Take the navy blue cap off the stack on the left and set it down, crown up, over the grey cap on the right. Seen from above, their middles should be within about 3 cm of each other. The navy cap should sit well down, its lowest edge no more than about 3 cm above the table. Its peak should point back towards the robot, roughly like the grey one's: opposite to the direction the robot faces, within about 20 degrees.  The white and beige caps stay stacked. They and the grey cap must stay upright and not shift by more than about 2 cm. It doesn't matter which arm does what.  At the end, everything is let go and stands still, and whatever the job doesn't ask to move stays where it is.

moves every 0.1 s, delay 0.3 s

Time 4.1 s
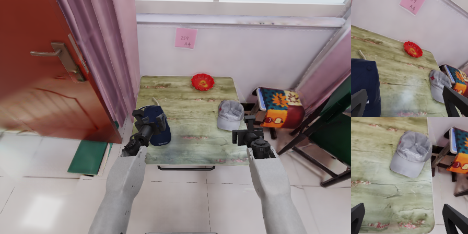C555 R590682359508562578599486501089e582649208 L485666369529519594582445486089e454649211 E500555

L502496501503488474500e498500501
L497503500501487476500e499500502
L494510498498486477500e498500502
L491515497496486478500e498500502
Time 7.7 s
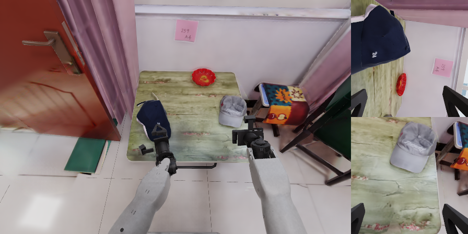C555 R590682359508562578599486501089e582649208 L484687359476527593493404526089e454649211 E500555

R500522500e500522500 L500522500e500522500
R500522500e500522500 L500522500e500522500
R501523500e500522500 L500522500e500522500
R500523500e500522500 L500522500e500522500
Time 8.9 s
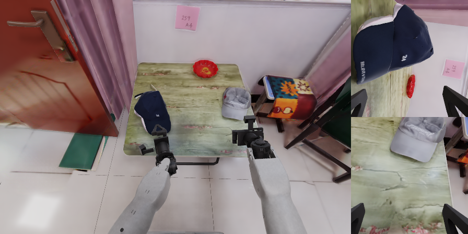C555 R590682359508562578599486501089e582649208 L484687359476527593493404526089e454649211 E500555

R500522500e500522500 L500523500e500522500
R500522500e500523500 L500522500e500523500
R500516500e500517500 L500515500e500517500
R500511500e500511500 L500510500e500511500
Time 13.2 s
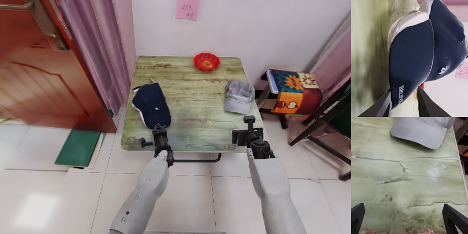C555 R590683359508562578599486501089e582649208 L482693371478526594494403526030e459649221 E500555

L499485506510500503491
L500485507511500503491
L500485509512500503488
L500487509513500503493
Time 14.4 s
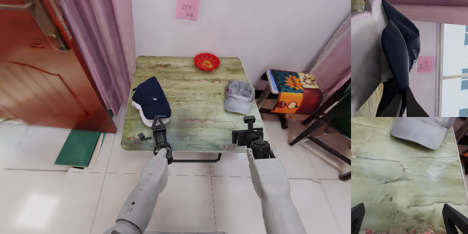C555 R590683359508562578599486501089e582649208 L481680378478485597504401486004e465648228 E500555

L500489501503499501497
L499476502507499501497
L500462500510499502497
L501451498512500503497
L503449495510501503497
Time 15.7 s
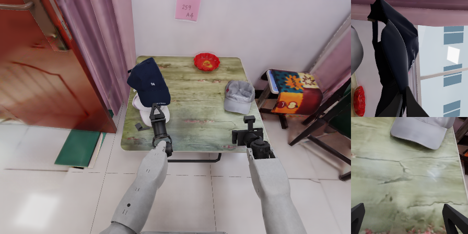C555 R590683359508562578599486501089e582649208 L481655378478469593506405470004e461649226 E500555

hold
B503496498
B505491495
B508487493
B510484492
B510483491
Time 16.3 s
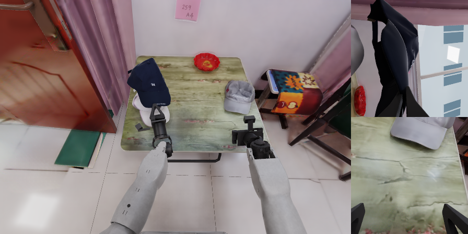C555 R590683359508562578599486501089e582649208 L481655378478469593507405470004e462649226 E500555

B511483491
B511483491
B511483491
B511483491
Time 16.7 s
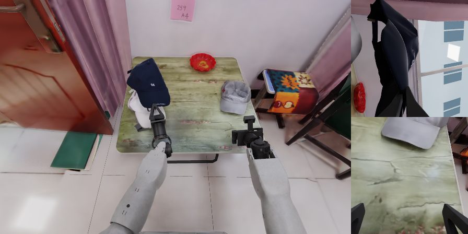C555 R590683359508562578599486501089e582649208 L481655378479469593507405470004e461649226 E500555

B510483491
B510483491
B510483491
B511483491
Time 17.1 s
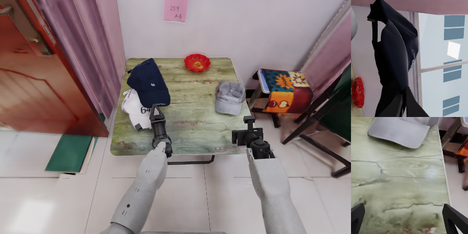C555 R590683359508562578599486501089e582649208 L481655378479469593507405470004e461649226 E500555

B511483491
B511484491
B511484491
B511484491
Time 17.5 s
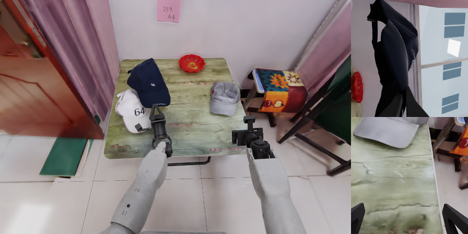C555 R590683359508562578599486501089e582649208 L481655378479469593507405470004e461649226 E500555

B510483491
B510483491
B510483491
B511483491
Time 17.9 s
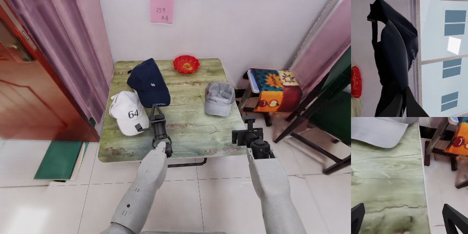C555 R590683359508562578599486501089e582649208 L481655378479469593507405470004e461649226 E500555

B511483491
B511483491
B511483491
B511483491
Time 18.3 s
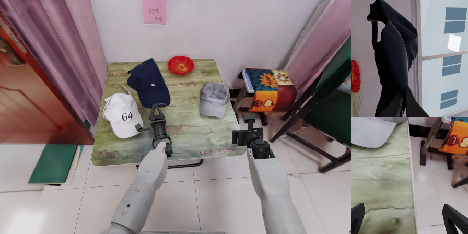C555 R590683359508562578599486501089e582649208 L481655378479469593507405470004e461649226 E500555

B511483491
B511483491
B511483490
B510483490
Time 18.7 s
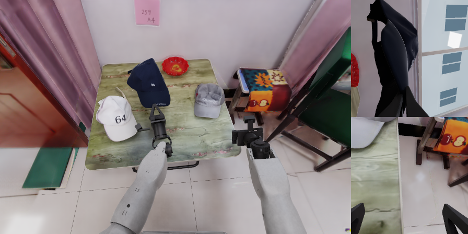C555 R590683359508562578599486501089e582649208 L481655378479469593507405470004e461649226 E500555

B510484491
B510484491
B511484491
B511483491
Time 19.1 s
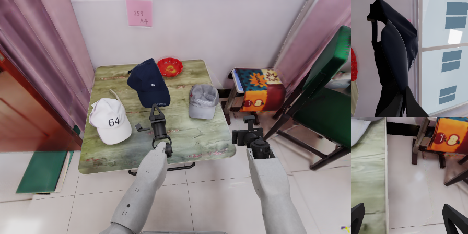C555 R590683359508562578599486501089e582649208 L481655378479469593507405470004e461649226 E500555

B511483491
B511483491
B511483491
B511483491
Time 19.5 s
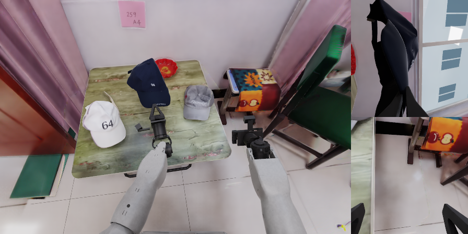C555 R590683359508562578599486501089e582649208 L481655378479469593507405470004e461649226 E500555

B511483491
B511483491
B511483491
B508488494
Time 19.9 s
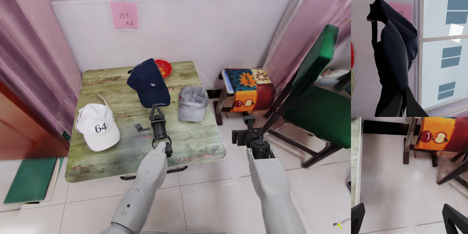C555 R590683359508562578599486501089e582649208 L481655378479469593507405470004e461649226 E500555

B505492496
hold
hold
hold
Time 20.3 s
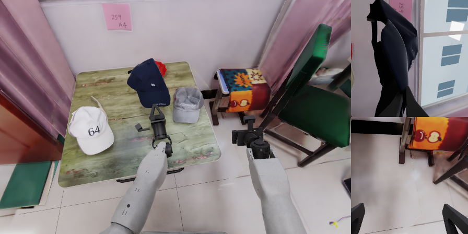C555 R590683359508562578599486501089e581649208 L481655378479469593507405470004e461649225 E500555

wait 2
L509502501500502499497
L518503502499504498497
L532505504498507498497
L541506507497510497497
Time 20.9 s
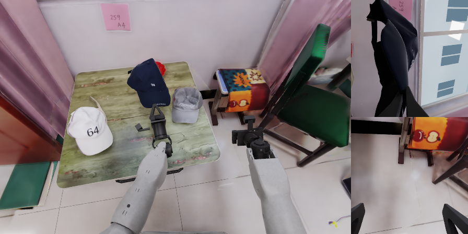C555 R590683359508562578599486501089e582649208 L481655378479469593507405470004e461649226 E500555

L543507509497511496497
L540508509498510497497
L539512508498509497497
L539514508498509497497
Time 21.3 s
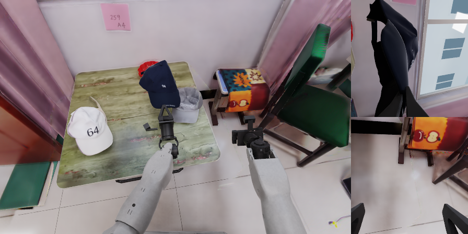C555 R590683359508562578599486501089e582649208 L496658379490473596500404472004e464648228 E500555

L538519507497510496497
L536522507497510496497
L528525506499506498497
L522527506
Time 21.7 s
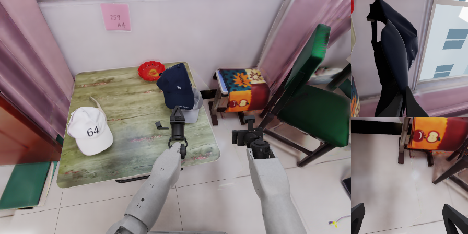C555 R590683359508562578599486501089e582649208 L512664381503476597493403476004e469647232 E500555

L518527504498500500497
L516525503497500499497e510496515
L510521502497500499497e503497513
L503520504496500501497
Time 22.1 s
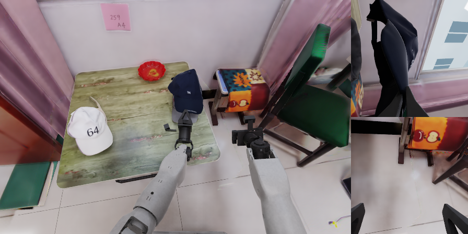C555 R590683359508562578599486501089e582649208 L520674382507477597491403478004e474646237 E500555

L498521504493500501508
L499523502492500500500
L499523500490500500500
L499523499488500500500
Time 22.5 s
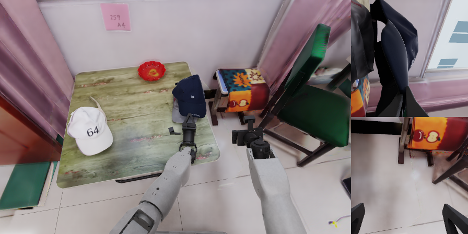C555 R590683359508562578599486501089e582649208 L524681382508481598491402482004e477644241 E500555

L499520498487500500514
L500519496486500500500e486504497
L498515496487499501500e483504497
L495510499488500502493
